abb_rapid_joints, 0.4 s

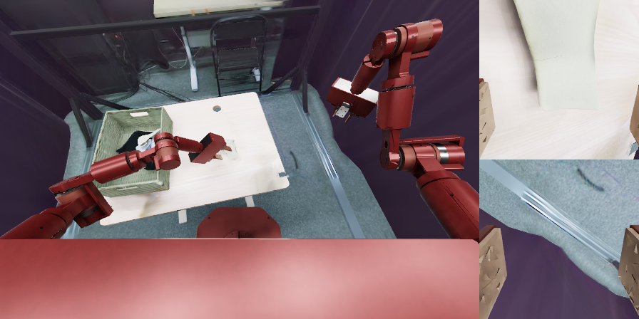R joints 157 -75 -107 -69 10 128 -137, 511 -401 203, 10 -23 -97, 67 74 -11, 46. L joints 46 76 -17 -89 -44 52 -92, 426 66 53, 26 -59 -77, 31 -71 64, 56. Base. Head 0 64. Camera 80 -2 701, 44 0 -90, 0 -100 0
T_ROB_R: MoveAbsJ [157.2,-75.1,-106.5,-69.4,10.4,128.0,-137.3], vmax, fine, tool0;
T_ROB_R: g_MoveTo 45.9;
T_ROB_L: MoveAbsJ [46.1,76.2,-16.9,-89.3,-44.5,51.9,-91.7], vmax, fine, tool0;
T_ROB_L: g_MoveTo 55.8;
Set_base [0.0,0.0,0.0];
Set_head [0.0,64.2];

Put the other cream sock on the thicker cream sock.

T_ROB_R: g_MoveTo 45.7;
T_ROB_L: MoveAbsJ [44.9,74.8,-18.1,-93.4,-45.2,55.2,-93.2], vmax, fine, tool0;
T_ROB_L: g_MoveTo 55.6;
Set_head [0.0,64.1];
